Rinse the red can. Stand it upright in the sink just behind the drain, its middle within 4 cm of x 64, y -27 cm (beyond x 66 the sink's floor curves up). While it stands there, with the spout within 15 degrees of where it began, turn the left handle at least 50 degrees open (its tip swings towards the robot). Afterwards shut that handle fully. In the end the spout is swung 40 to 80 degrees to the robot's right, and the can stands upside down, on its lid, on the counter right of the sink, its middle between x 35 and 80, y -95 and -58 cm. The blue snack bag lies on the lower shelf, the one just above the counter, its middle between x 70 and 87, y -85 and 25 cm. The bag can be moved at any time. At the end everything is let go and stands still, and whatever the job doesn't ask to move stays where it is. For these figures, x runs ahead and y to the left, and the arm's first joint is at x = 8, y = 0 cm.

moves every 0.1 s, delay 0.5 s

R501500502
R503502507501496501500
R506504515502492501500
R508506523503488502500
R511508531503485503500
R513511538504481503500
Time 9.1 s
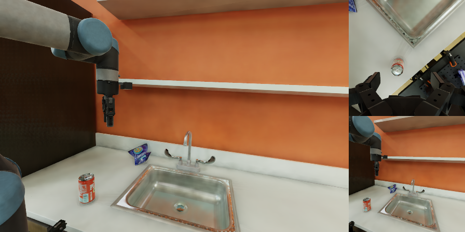C509 R436536388500600498552498414085

R515514544505477503500
R516518548506475503500
R517521552507472504500
R516526556508471503500
R516529558509469503500
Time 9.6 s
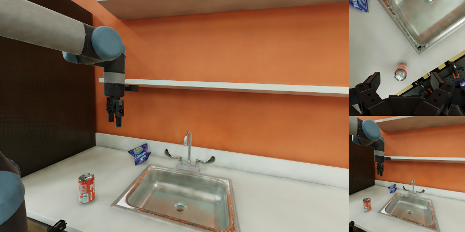C509 R440539399497600502567503426085

R515533559510469502500
R514536559510468502500
R512540558511468501500
R510543556511468500500
R508544553512469500500
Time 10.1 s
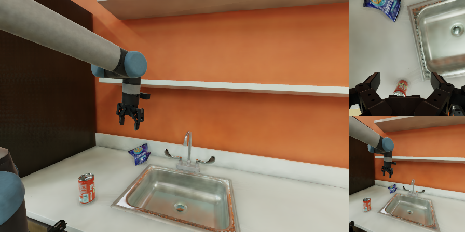C509 R447547420491599510590513457085

R505545550511471499500
R503545546511472499500
R501544541511474499500
R500542536510476499500
R499538531509479499500
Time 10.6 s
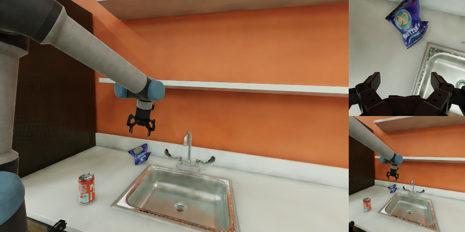C509 R453566449481596521598517513085

R498534525508483498500
R498528519507486499500
R498521514505490499500
R498514508503493500500
R498507503501497500500
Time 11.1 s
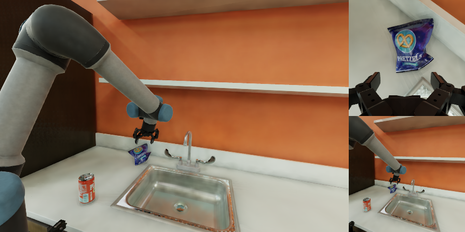C509 R454583466474593527586510550085

R498503500
hold
hold
hold
hold
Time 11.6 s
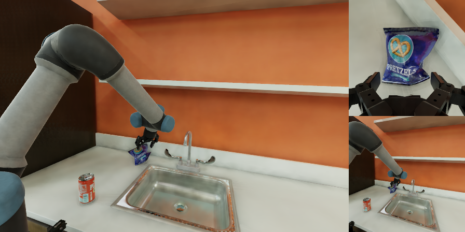C509 R454593474470591530576503565085

R498505502
R497508505500501500500
R496511508
R496512509500502500500
R496514508
R496514508
R496514507
R496513506
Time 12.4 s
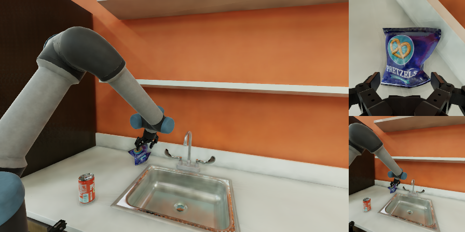C509 R453596475470591530576504564085

R498509504
R498508503
R498509504
R498509503
R498509503
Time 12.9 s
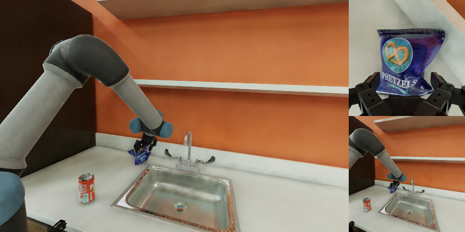C509 R451602478470591530577504564085

R498508503
R498507503
R499503502500501500460
R500501501500501500460
R501500500500501500460
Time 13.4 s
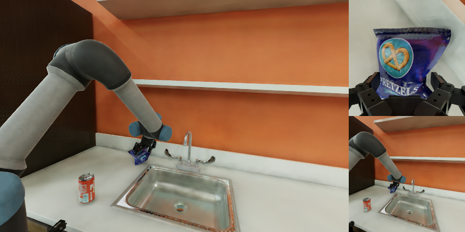C509 R450605479470591530577504564085

R500501500500500500460
R500501499500500500460
R500501499500500500460
hold
hold
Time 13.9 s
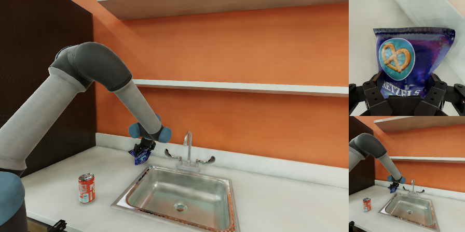C509 R449607480470590531577504563070

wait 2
R500497497
R499493495
R499488493
R499486493500500500460
R499486493500500500460
R499487494500500500460
R500492496500500500460
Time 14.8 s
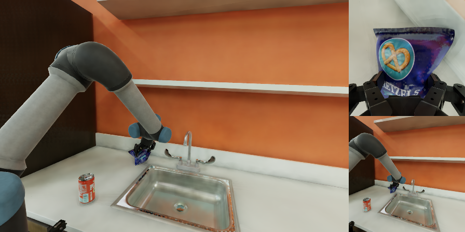C509 R449606480470590531577504563066

R500495498
R501498499
R501498500
R501498500
R501498500
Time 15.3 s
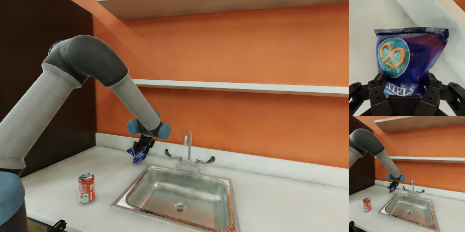C509 R448601478470590531577504563060

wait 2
R499494497500501500490
R497479488500505499490
R494460474499510499490
R490444459499514499490
R485436447499517500490
R480436437500520499490
R476441432500522499490
R474451430500522500490
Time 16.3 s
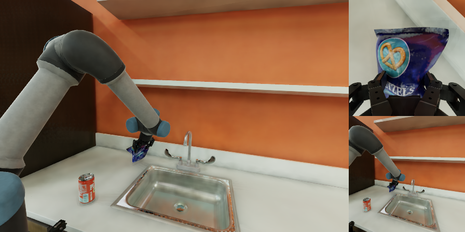C509 R447595473473591532581504559060

R474462434500520500490
R476475442501517500490
R481485454501514500490
R488493471501509501490
R495497487500504500490
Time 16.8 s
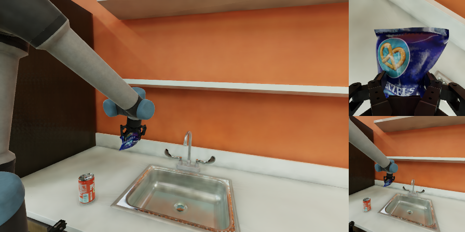C509 R439570449483591537594503535060

R499500497
hold
hold
hold
R502495502500501500490
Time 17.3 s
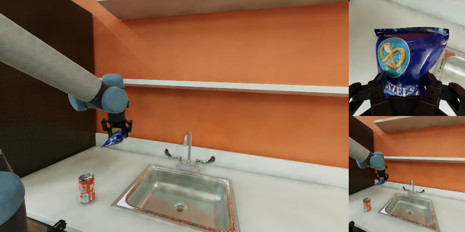C509 R431560428491590542599504514060

R506479507499504500490
R511456513499508500490
R514431517498512500490
R513410516499516500490
R509394511499518500490
R503384502500519499490
R496381492500519499490
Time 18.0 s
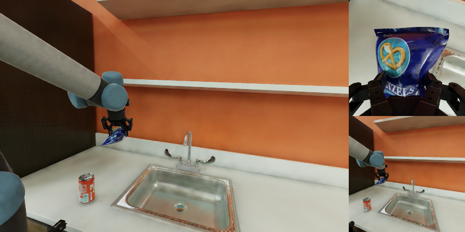C509 R432553429493591541599504509060

R490384482501519499490
R485394475501518500490
R484410471502515500490
R485431473502512500490
R490458481502507500490
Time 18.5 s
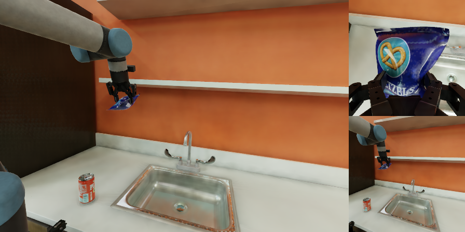C509 R436507433505592540598503482060

R495482491500503500490
R499496498
hold
hold
hold
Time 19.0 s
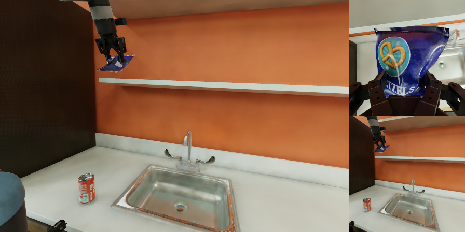C509 R430471422513591540592504462060

R502498507
R510497526
R520496552
R528500576
R530506590
R529514595
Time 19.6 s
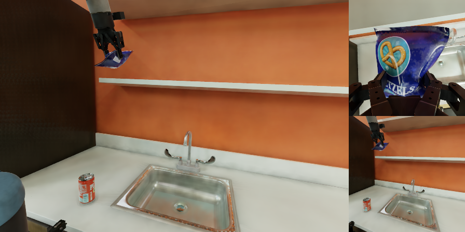C509 R429468421514591540592504460060

R525519590
R518521575
R511516550
R505509523
R501503506
